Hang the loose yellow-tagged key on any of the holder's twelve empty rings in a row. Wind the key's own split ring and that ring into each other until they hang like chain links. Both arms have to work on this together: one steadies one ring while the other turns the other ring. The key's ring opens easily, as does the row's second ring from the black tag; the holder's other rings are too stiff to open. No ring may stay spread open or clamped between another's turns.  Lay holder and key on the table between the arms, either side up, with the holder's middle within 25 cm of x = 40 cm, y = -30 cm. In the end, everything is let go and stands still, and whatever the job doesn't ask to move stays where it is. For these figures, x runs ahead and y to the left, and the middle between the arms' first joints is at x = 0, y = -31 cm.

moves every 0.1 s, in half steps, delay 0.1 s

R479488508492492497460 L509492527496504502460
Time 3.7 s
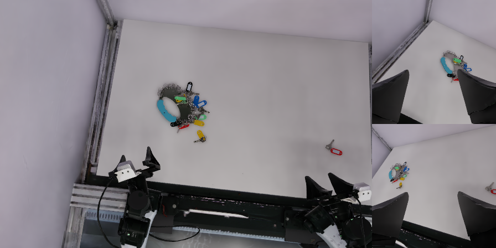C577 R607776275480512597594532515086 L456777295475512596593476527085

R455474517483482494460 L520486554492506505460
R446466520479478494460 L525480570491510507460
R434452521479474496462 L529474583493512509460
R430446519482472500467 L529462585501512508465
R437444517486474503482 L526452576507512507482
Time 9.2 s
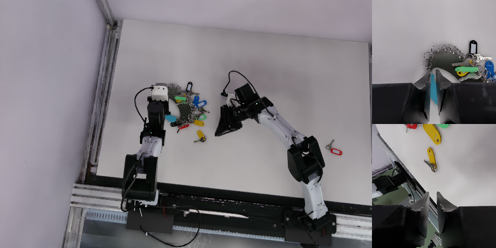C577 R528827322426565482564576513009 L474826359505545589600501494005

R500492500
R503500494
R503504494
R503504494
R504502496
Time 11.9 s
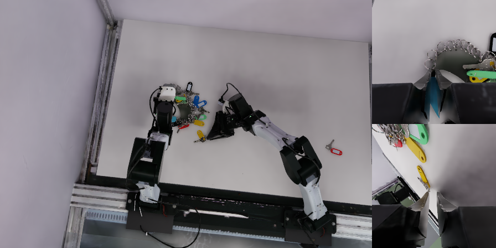C577 R521839320425565493565576500009 L472835362490543590598520501005

R492488505508504501500 L509488525508500503500
R492488505508504501500 L509490525506500503500
R494488505508504499500 L508490523506500503500
R494488503506504499500 L508492519
R494490503 L505494512
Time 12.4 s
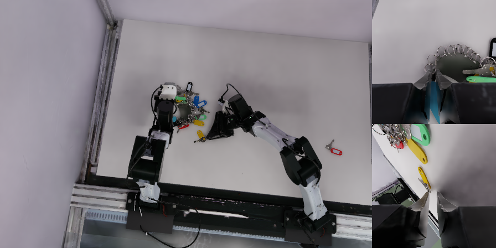C577 R520839320425565494566576500009 L473835365489541591598522501005

R496492502 L502496504
R498496502
hold
hold
hold
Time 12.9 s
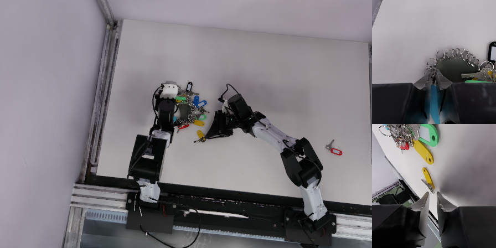C577 R520837321424565497565576501009 L473834366489540591597522502005

R498502498500498500500 L502502502
R494502501 L503504506
R490502501500496502500 L503506510
R486502501 L503508510
R484502502500494502500 L501508510
R480502504500494504500 L501506510
R481504506498494504500 L499504512
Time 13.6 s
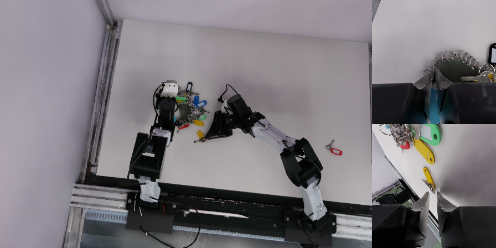C577 R518837321424565497565576502009 L473835368489540591597523502005

R480508504498494502500 L499504512
R484514502496494502500 L499504508
R490520497494494501500 L498504502
R493526495492494499500
R495528494492494499500
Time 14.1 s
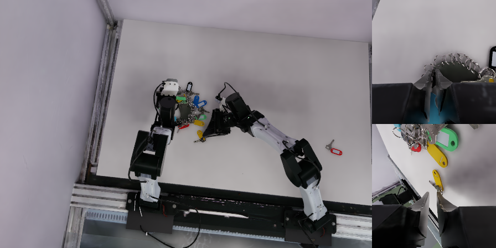C577 R517834322423564498564577505009 L474835369489540591597523502005

R495528494492494499500
R495528494492494499500
R497524492494494499500
R499516492496496500500
R499502494
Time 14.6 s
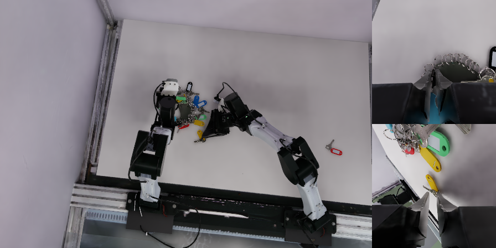C577 R516838321424564494564577502009 L474835369489540591597522502005

hold
hold
hold
hold
hold
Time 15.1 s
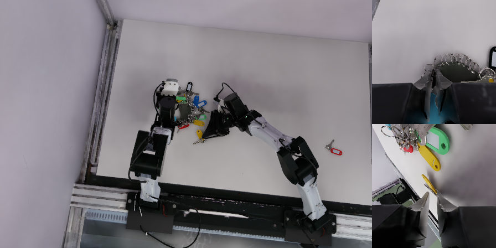C577 R516838321423564493564577503009 L474835369489540591597522502005

hold
R502496502
R504494502
R506492501
R508490501
R512490503
R514488503
R516488502
R518486500
R520486500
R524486500
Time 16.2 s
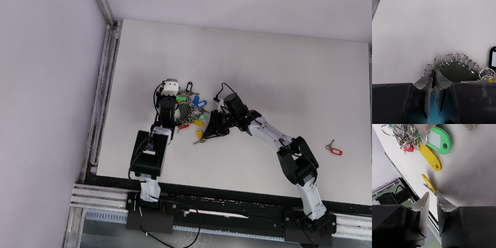C577 R516838321423564493563577505009 L474835369489540591597522502005

R522484502
R523484504
R521484506
R519484506
R519484506
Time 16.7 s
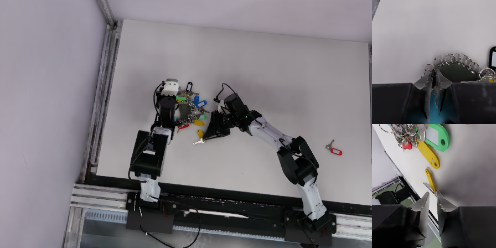C577 R517838320423563492563578505009 L474835369489540591597522502005

R519484506
R517484506
R511484507
R502490504
hold
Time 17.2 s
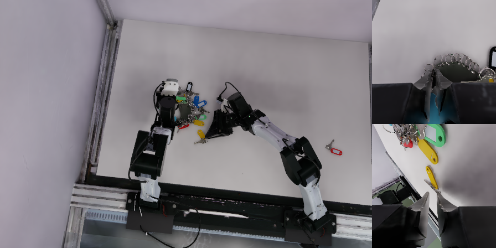C577 R519836321423563493563578504009 L474835369489540591597522502005

R498504498
R500506498
R498506498
R514494499 L499496492
R528482501 L500492484
R542470502 L501482474
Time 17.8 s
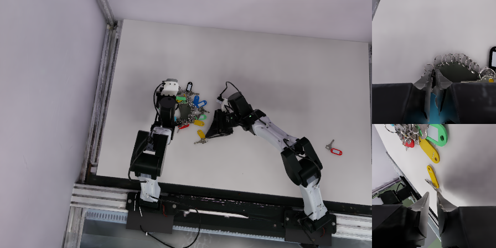C577 R520836320423564493564577503009 L474836369489540591597523502005

R549458507 L503468468
R551452509 L504448465
R551454503 L511434467
R548458497 L517440466495500494528
R550462493494494503500 L520454464487498491528
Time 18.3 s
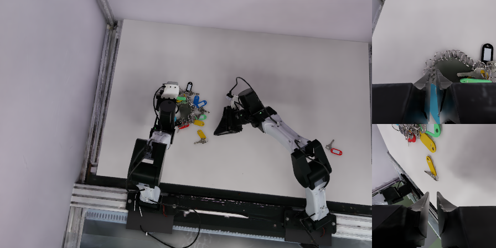C577 R529829323424565496565576504009 L475829365491538592597522501009

R533472491494494503500 L531486465472496483520
R519482490494494505500 L541506468461496476500
R503486490497496506500 L550516475455494471500
R497486492497496506500 L556518474453494469500
R495486494499496506500 L561520464450492467500
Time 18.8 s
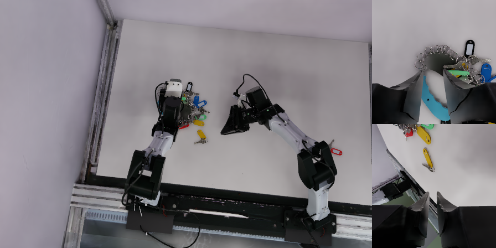C577 R534826323425566495566575503009 L483826361495554584599511498033

R495486494499496506500 L562526455446492467500
R496488496499496506500 L559532446443488470500
R496490498 L556538440441484472500
R498492500 L551538430439482476500
R498494504 L548534425439480478500
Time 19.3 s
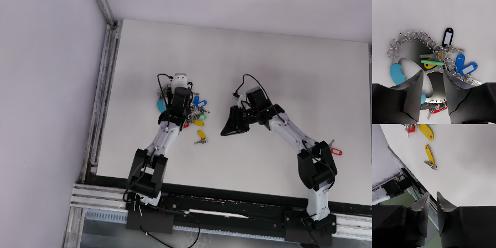C577 R534825321424564492564577503009 L494829355503574567600494502033

R499494506 L544528421440478480500
R499496506 L542522419440476482500
R499496506 L539520413440472486500
R499496506 L537516410440470488500
R499498506 L532512406439468492500
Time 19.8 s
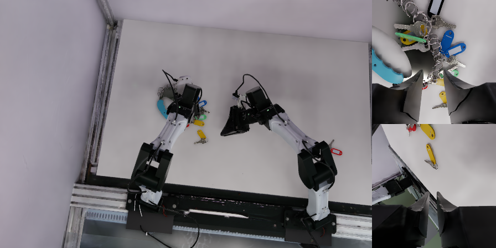C577 R534825321423564492564577503009 L504832344506590543598486515033

R500498504 L529508407439468494500
L514504426453474497500
L510502427456476501500
L507498429460476504500
L511494434460476504500
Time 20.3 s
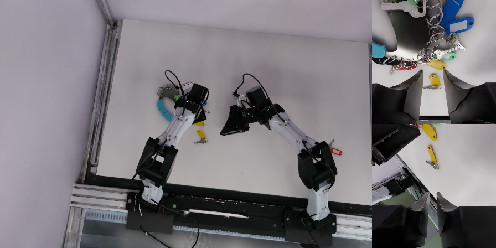C577 R534824322423564493564577504009 L508834334504598521594489531033

L506492445468482505500
L503492447470484505500
L499490452472484505500
L501490454475484507500
L501490456475486507500
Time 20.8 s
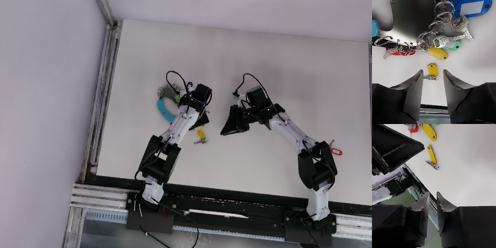C577 R534824322423564493564577504009 L511834329503600509592494540033

L501490456477486506500
L499490456477488506500
L498490460479488506500
L496490466481490506500
L495490472484492506500
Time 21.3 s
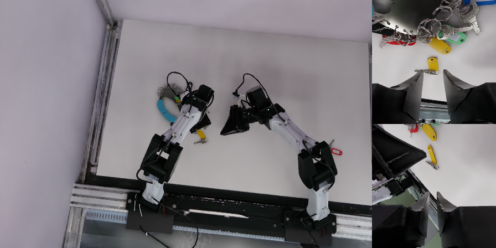C577 R534824322423564493564577504009 L512834326502600502590497544033

L493490475486494505500
L494488477488496505500
L494488477488496505500
L494490479488496505500
L494494483490498505500
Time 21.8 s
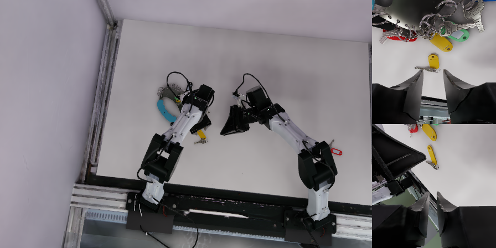C577 R534824322423564493564577504009 L512833324501600500589499546033

L495498486492498503500
L495500490
L497502494
hold
hold
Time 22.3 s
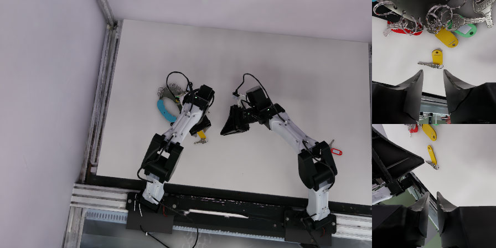C577 R534824322423564493564577504009 L511832322499600496588502547033

hold
L502506502
L504512502502496500500
L506514501
L508520501502494500500
L508524499500492500500
L506526497500492500500
L506528495500492500500
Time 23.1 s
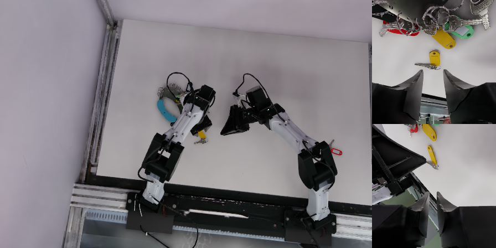C577 R534824322423564493564577504009 L513834323500600497587502550033

L505528493500492500500
L505526493500494500500
L503528494500494502500
L503528494
L502530496
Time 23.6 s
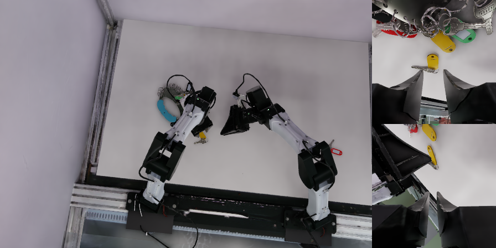C577 R534824322423564493564577504009 L514836323500600497585502553033

L502530496
L500528496
L499526494
L497524494
L497522494
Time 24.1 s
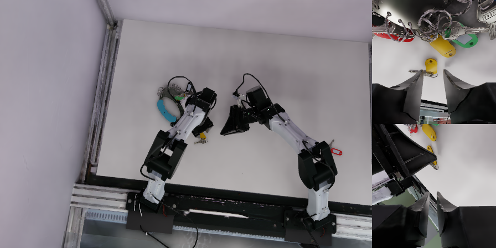C577 R534824322423564493564577504009 L514839323500600497584502554033

L497520494
L497520494
L497518494
L497518492
L495518492
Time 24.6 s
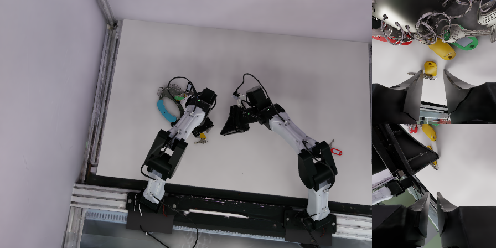C577 R534824322423564493564577504009 L515840323500600497584501554033

L495520492
L495520492
L495520492
L497518492
L497518492
